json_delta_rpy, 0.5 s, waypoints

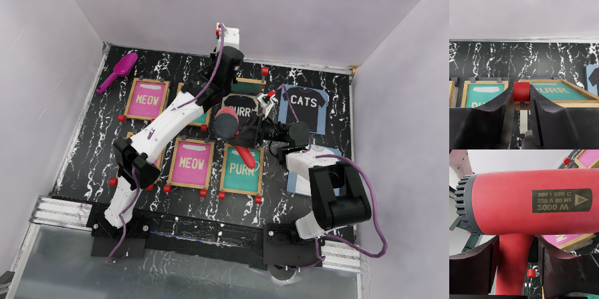R 284 -64 205, 8 99 8, 55 2 -84, 54. L 525 -35 225, 90 -6 -43, -7 -100 0, 20. Camera 38 -43 856, 30 0 -95, 4 -100 1

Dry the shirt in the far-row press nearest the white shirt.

{"right": {"position": {"x": -3.9, "y": 0.8, "z": -3.4}, "rotation": {"roll": -0.5, "pitch": 0.2, "yaw": 1.3}, "grip": 0.40}, "left": {"grip": 0.19}}
